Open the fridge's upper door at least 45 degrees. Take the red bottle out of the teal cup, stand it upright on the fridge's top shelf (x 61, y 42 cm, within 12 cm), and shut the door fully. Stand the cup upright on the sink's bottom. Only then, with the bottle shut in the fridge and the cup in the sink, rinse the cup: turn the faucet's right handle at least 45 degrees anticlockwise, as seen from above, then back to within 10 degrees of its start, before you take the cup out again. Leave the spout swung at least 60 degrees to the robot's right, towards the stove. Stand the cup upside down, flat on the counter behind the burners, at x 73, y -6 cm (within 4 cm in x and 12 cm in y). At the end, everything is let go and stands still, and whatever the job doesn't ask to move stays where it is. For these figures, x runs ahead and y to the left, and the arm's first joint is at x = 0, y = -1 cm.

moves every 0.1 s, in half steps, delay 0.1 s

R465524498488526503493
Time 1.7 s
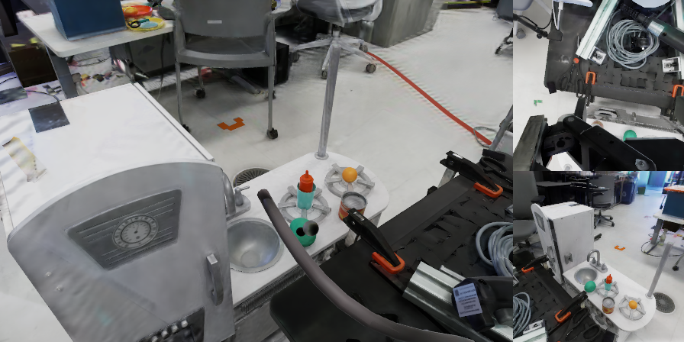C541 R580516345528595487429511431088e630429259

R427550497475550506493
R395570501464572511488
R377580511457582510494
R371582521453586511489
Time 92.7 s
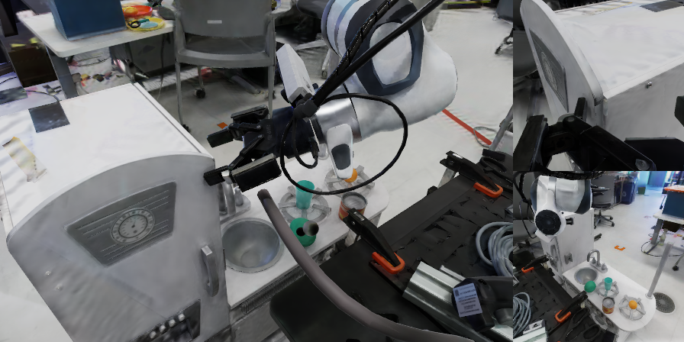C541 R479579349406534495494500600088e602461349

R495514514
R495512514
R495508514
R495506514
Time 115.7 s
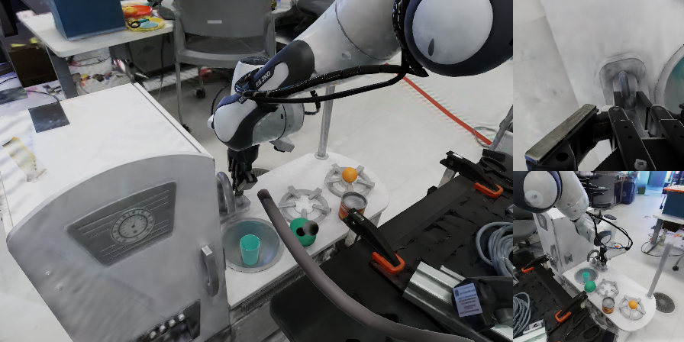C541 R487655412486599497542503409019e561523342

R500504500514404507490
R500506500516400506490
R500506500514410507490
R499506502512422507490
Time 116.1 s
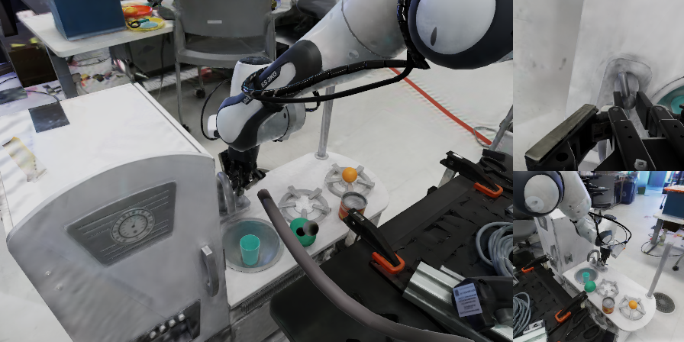C541 R487655412486599497579509439019e563523343

R499506502508450506490
R499506502506472507490
R499506502503486505490
R499506502503492505490
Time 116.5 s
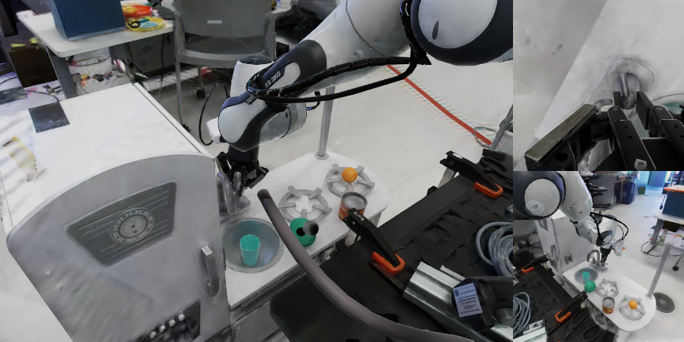C541 R488655412486599497591511461019e564524344

R499506502501494506490
R499506502501496506490
R499506502501496506490
R499506502501498506490
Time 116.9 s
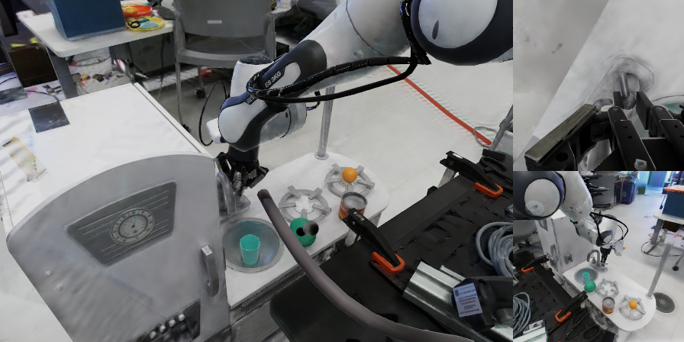C541 R488655412486599497592511463019e564524344

R499506502499510504490
R499506502499522504490
R499506502495548503490
R499506502490570502490
R499506502488590503490
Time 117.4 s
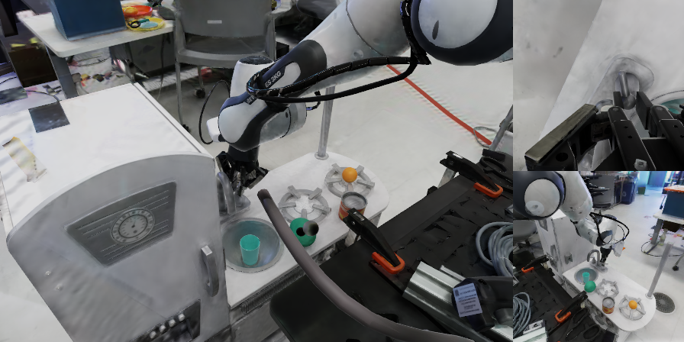C541 R487655412486599496587510451019e564524344

R499506502488600501490
R499506502487604499490
R500506500487604497490
R500506500491588498490
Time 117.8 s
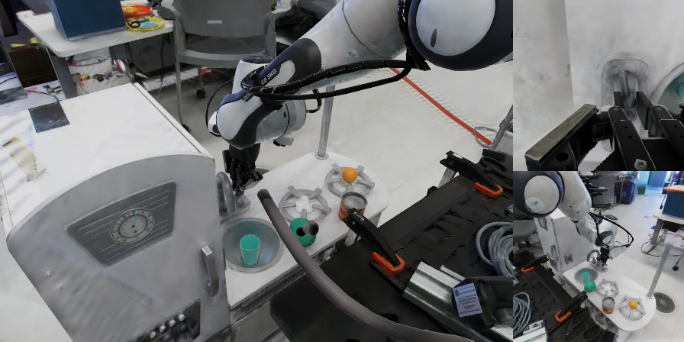C541 R487655412485599496554504416019e563524343

R500506500494570499490
R500506500496546501490
R500504500499528502490
R500504500500516502526
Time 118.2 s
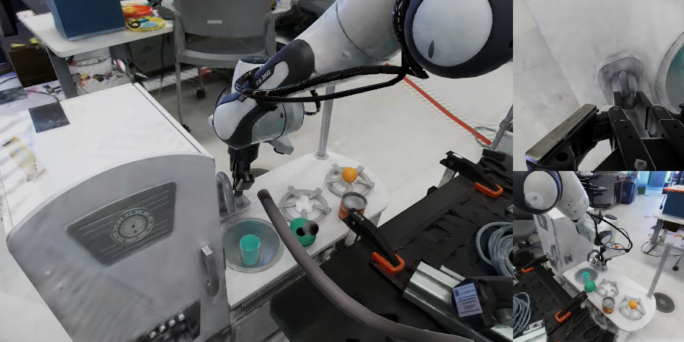C541 R487655412486599496525500403019e561524342

R500504498500510502526
R500504498500508502526
R500502502503506503518
R501500506502504501508
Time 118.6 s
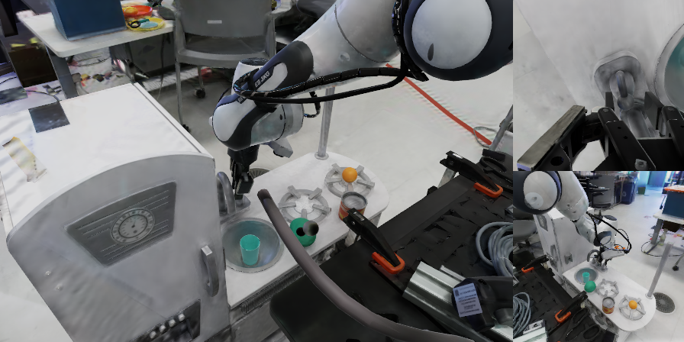C541 R487655412485599496521499402040e561524341

R505498505
R505496503
R504496501
R501496498
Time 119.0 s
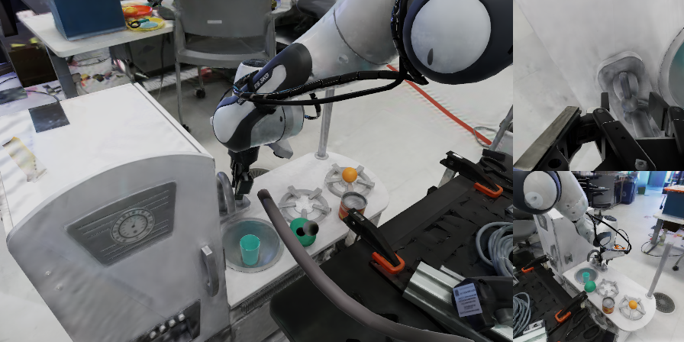C541 R487656413484599497519500402044e561524341

R501496498
R501496496
R501496496
R501496498
R501496498
R501496498
R502496500
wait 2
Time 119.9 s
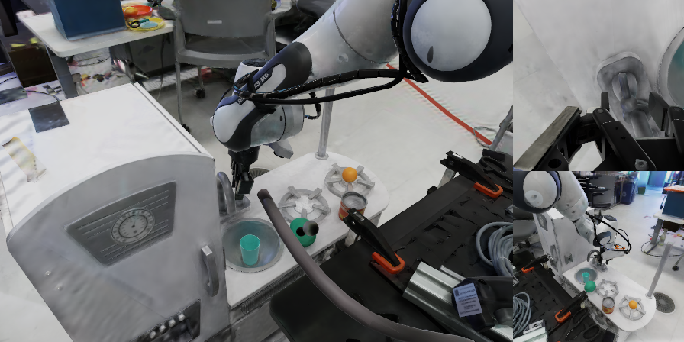C541 R487655412485599497519500402044e561524341

hold
hold
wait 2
R502482501
R507462502
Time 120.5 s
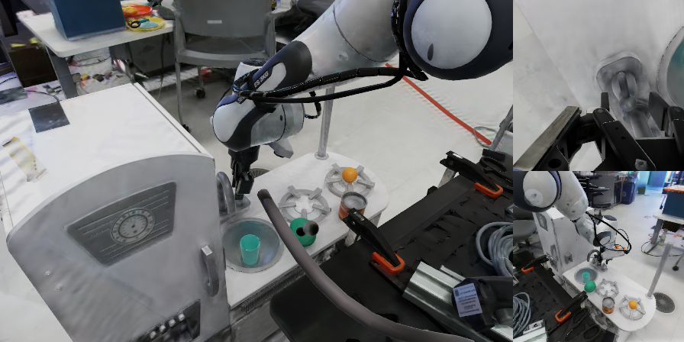C541 R487655412485599497519500402044e561522341

R518446489498494509505
R529436476494486516505
R548450443487472532516
R562462415480460546512
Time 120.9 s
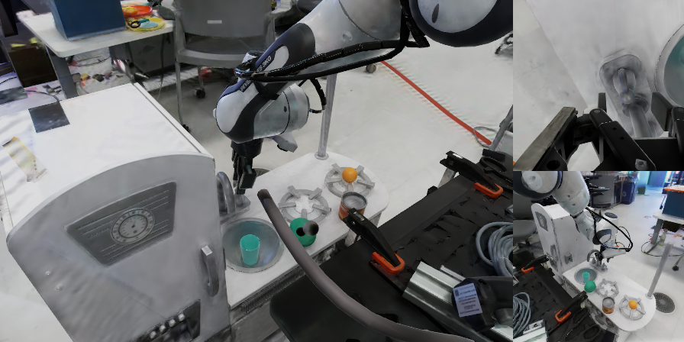C541 R489650412481598497523501403050e563515344

R566484398481458548518
R562498392482462545509
R543518397490472533513
R524534402494482524500
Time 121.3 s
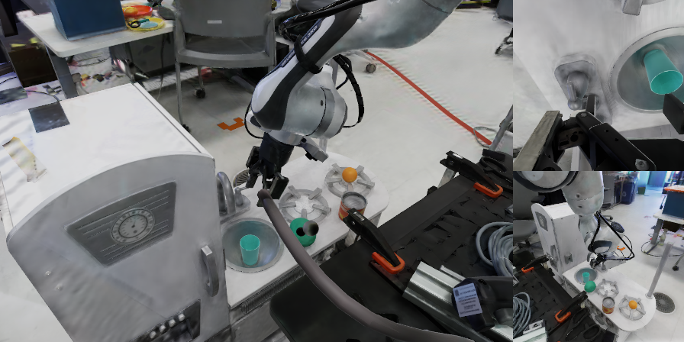C541 R500650399463591482540498408070e577506355

R503548411499490515507
R490560418502494510500
R484546450504498507500
R481528480504500507500
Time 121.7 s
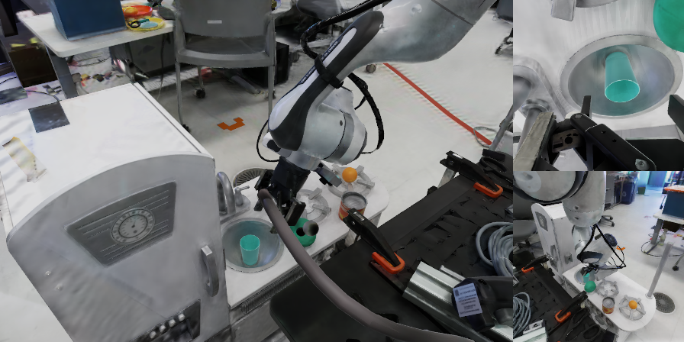C541 R504656384460589477546498411078e584507358

R481512507504502507500
R480502519504502507500
R480500521502502508500
R482500521502502508500
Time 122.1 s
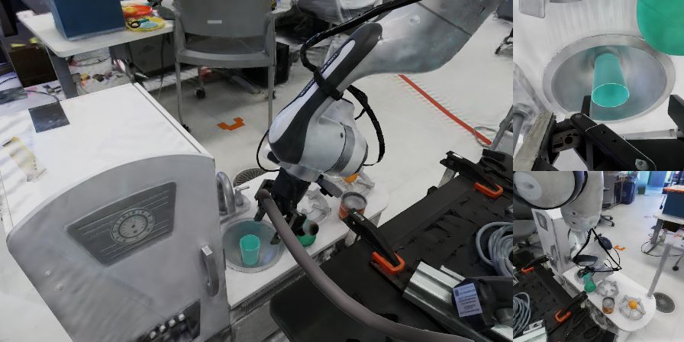C541 R504659381459588477547498412078e584509358

R484502518501502506500
R489506515
R492508508
R494508501
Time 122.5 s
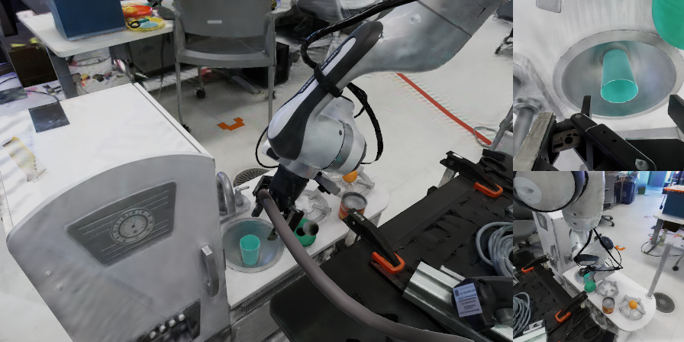C541 R502658383457588478546500411078e585510358

R496506499
hold
hold
hold
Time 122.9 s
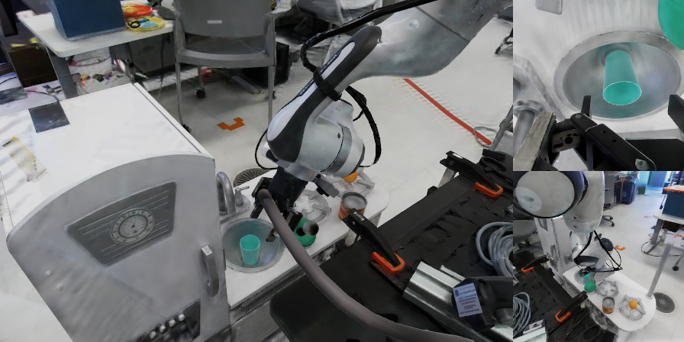C541 R502659383456587478546501411078e585512358

R502496500
R501496498
R501498498
R501498498
R501496498
R501498498
R501498498
R501498498
R501498498
R502496500
R502496500
R504496501
R504498501
R504498499
R504500499
R504500499
R504500499
R494518493
R483538490
R474554486
R464568488
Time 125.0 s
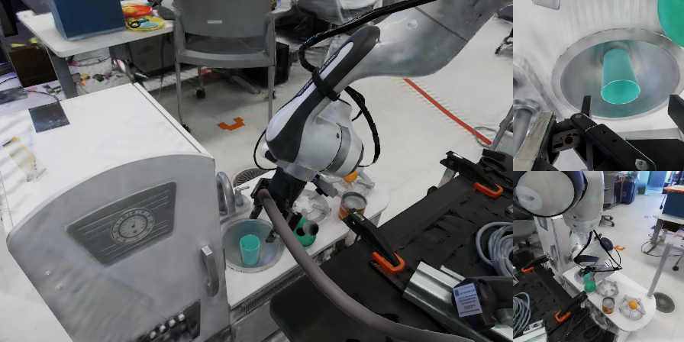C541 R501660382457587477547500412078e584512357

R463572492
R465570498
R472564503
R475556506500506502500
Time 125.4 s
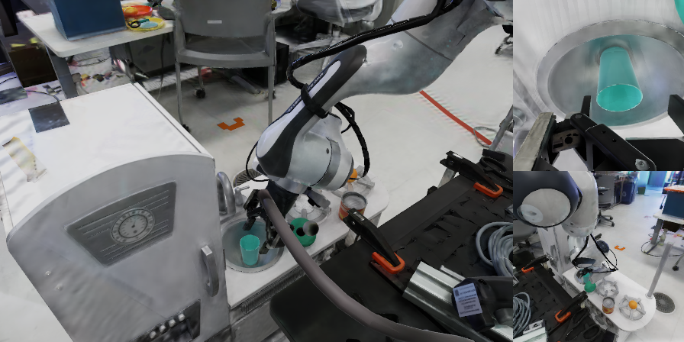C541 R497666379458588477548500412078e580518355

R482544511500506502500
R488534511500506502500
R493526512
R494522510e489524488
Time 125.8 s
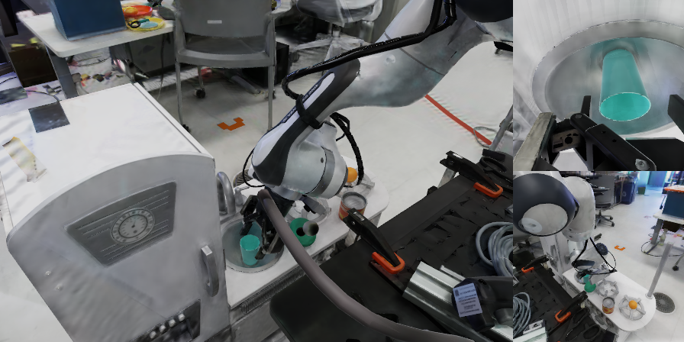C541 R495670379458588477548500412078e578522353

R494520508500504500460e489522488
R493520506500502500460
R495518505502502501460
R497516503500502502460
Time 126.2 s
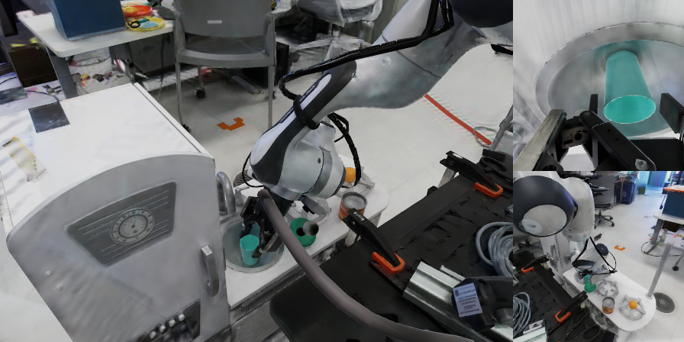C541 R494671379457588477547500412060e577523353

R500512502500502500460
R501506504500502500460
R500506502502502500460
R502506501502502500460
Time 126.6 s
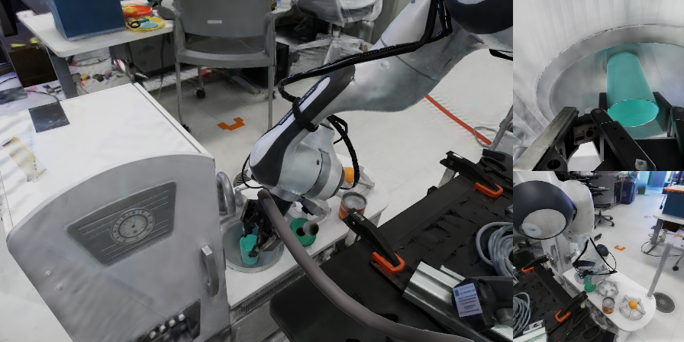C541 R494672380457587477546500411048e577524352

R502506501
R502506501
R502506501
R502506501
R502506501
R502506501
R502506501
R502506501
R502506501
R502506501
R502506501
R502506501
R504494499
R506482499
R514460499
R521440501
R533414502
R546394501
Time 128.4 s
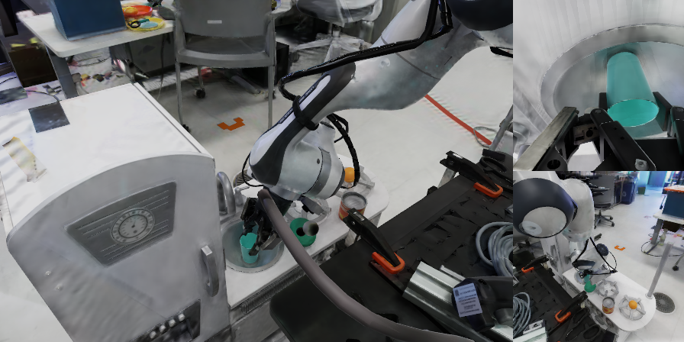C541 R494670381457588479546501411048e578522353

R554378501
R557372497
R560370492
R561372487
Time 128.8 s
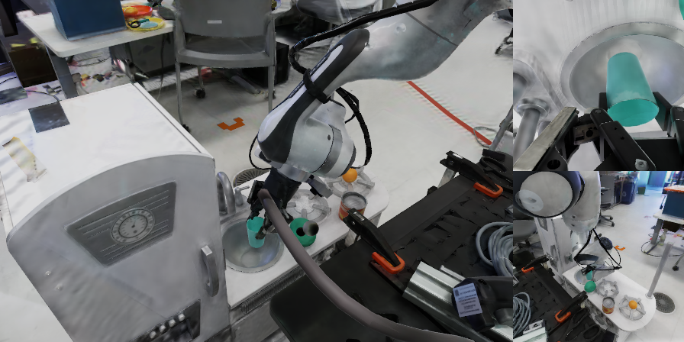C541 R499658385457588479545501411048e582511357

R549400480
R537428475
R526452471
R518468471
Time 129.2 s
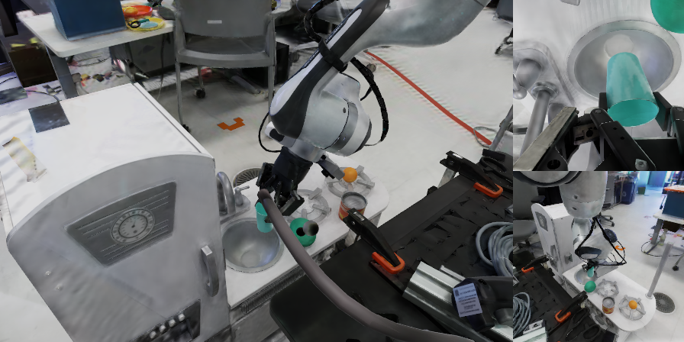C541 R504648386457588479544501410048e586500359

R514476472
R512486472
R510496473
R507504480
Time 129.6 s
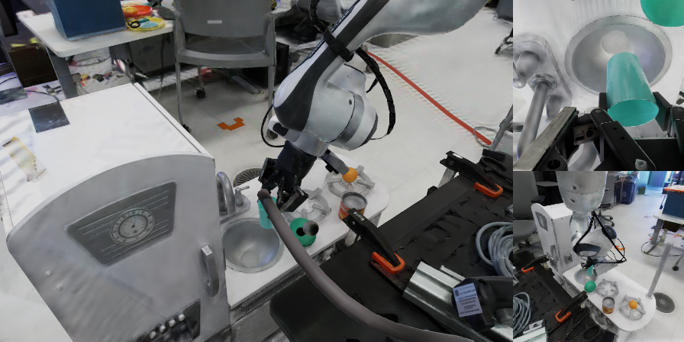C541 R505644385457588479545501411048e588496359

R502506489
R498506499
R497504505
R495502505
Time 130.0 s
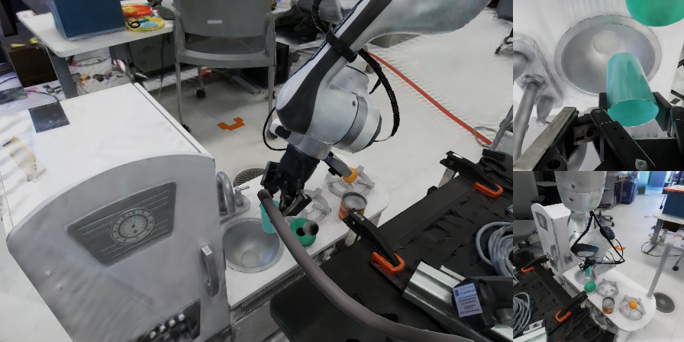C541 R506644382457588478546500411048e588495359

R495502505
R495502505
R495502505
R495502505
R497504505
R497504503
R498504500
R498504499
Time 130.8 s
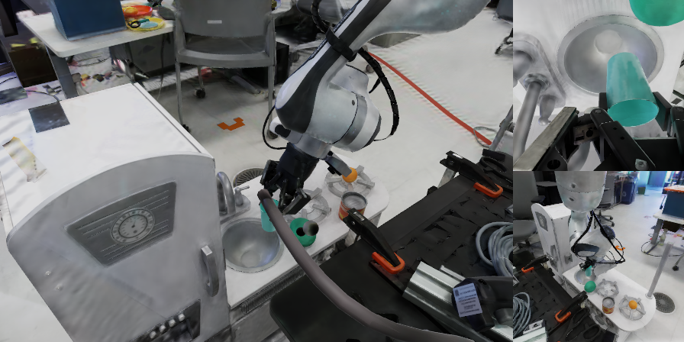C541 R506644383457588479546501411048e588495359

R498506499
R498506499
R498504499
R498504499
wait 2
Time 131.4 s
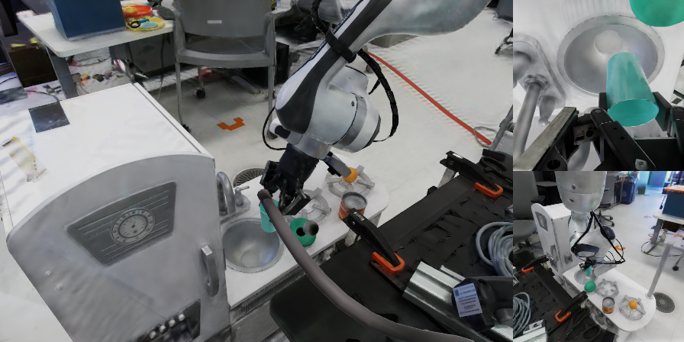C541 R506644383457588479545501411048e588496359

hold
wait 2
R521494518510494483490
R540490538523488466490
R559484556532482447490
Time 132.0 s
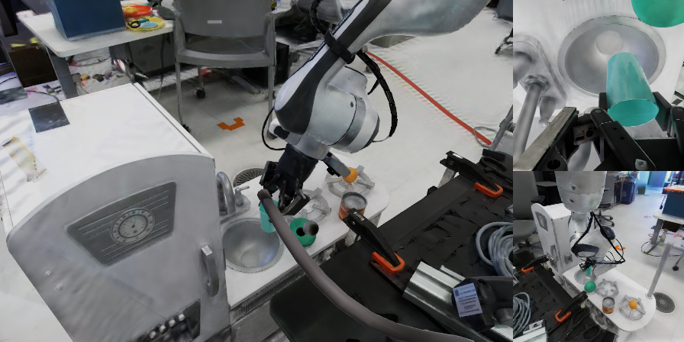C541 R507645384459589479546501411048e585495357

R563470565540482437490
R560458568544480434490
R562454569544482436490
R570464567543484438490
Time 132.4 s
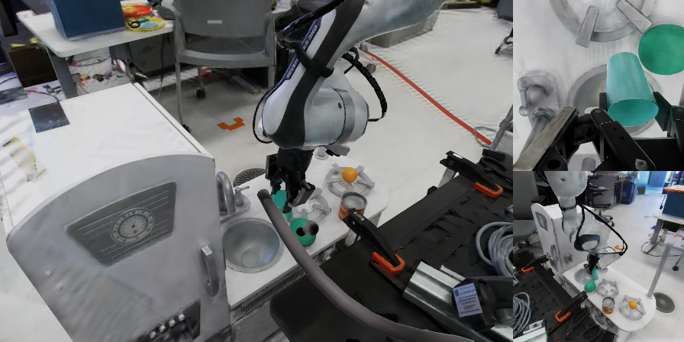C541 R514644392487599494556502417048e567489346

R579476569543484440490
R580496569542484445490
R579516571543484446490
R575540570544482450490
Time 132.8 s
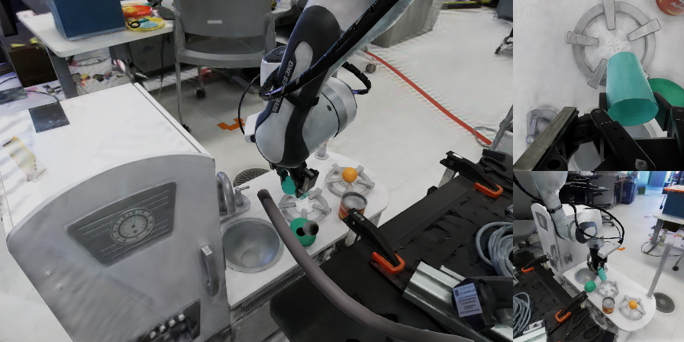C541 R523641400515598514565501424048e550489329

R569556572544480452490
R549564556533486467490
R529564542522492480490
R514552532514496490490
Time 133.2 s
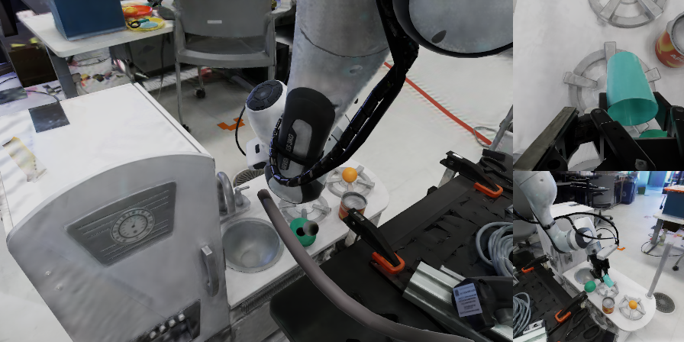C541 R531648406532589532571499430048e541501318

R507538529509500496490
R503528528508502498490e511534520
R501524520506502499490e511528520
R501526514506504499490
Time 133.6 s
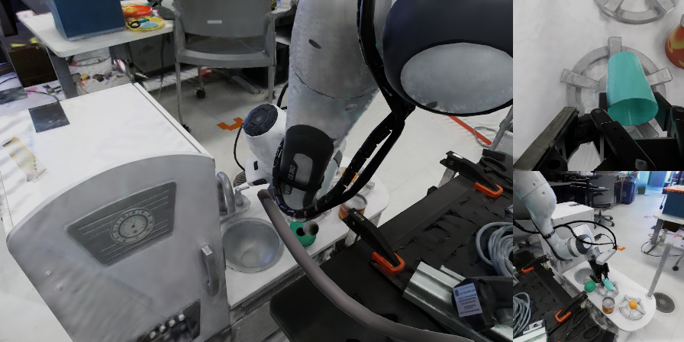C541 R530655407534587535573499432048e540510317

R504530509
R506534507
R508538506
R510532508
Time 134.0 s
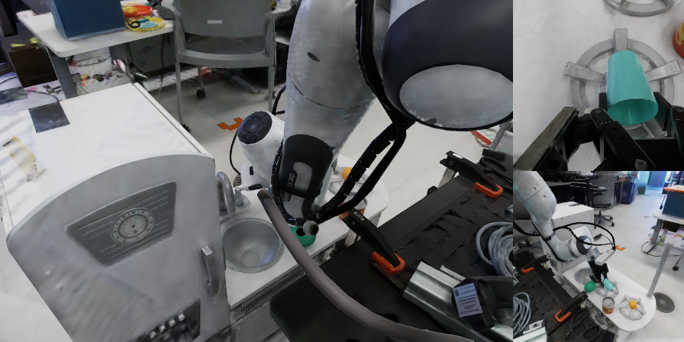C541 R528657406534587536573500432048e540513317

R512528507
R516524508
R519520510e514510523
R519518510502502500526e514506523
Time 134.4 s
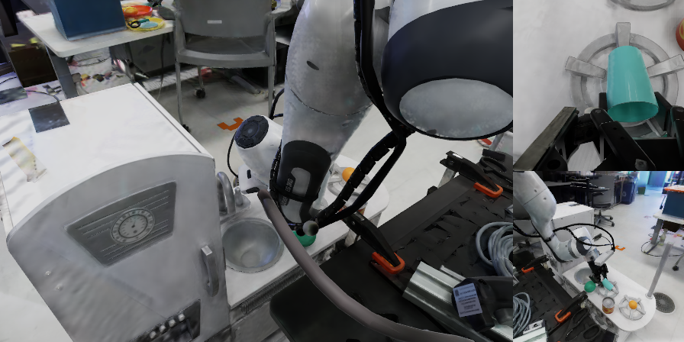C541 R527659406534587536573500432048e540515317

R521516511500504502526
R521514511500504502526
R517512512500504502520
R509506510500502502510
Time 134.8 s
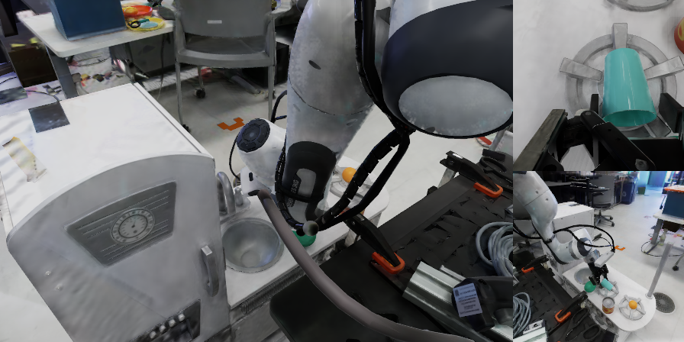C541 R529660406535586536573499431067e541515318

R498502507
R492498502
R493496498
R495498495
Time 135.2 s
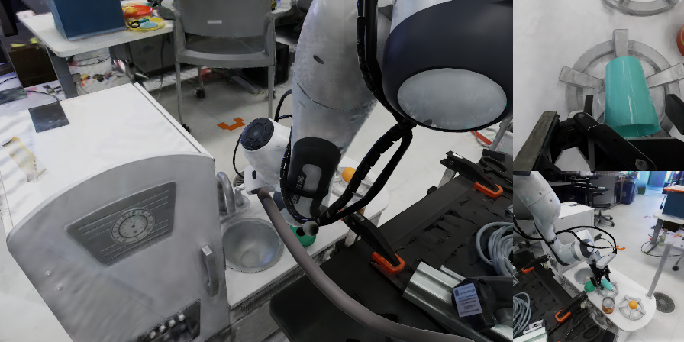C541 R530661408535587536572500431073e543516321

R499498496
R501496498
R504496499
R504496499
R504496499
R504496499
R504496499
R504496499
R504496499
R504496499
R504496501
R502496501
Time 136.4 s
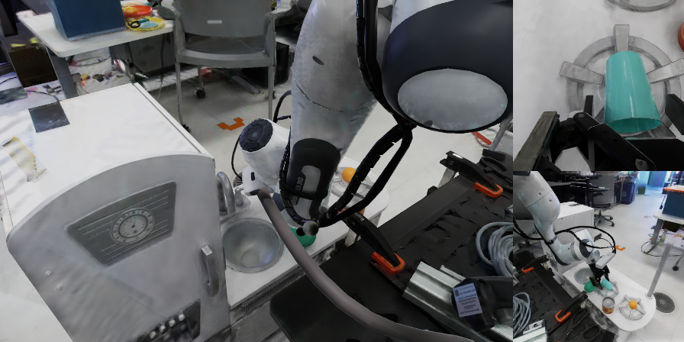C541 R530661407534587536572500431073e542516320

R502496501
hold
hold
hold
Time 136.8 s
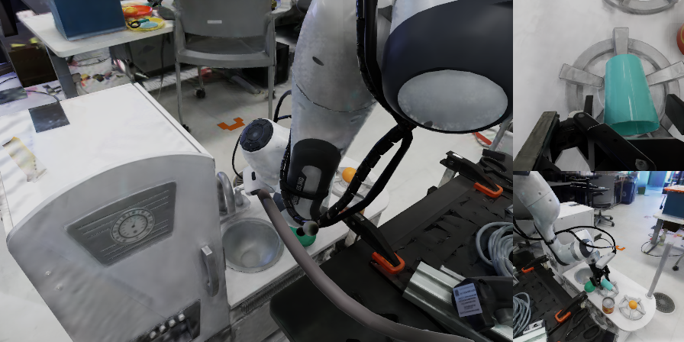C541 R530661408535586536572500431073e542515320

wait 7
R498494500487502513500
R499486502472502527500
R499480504458500541500
R502470510450500547500
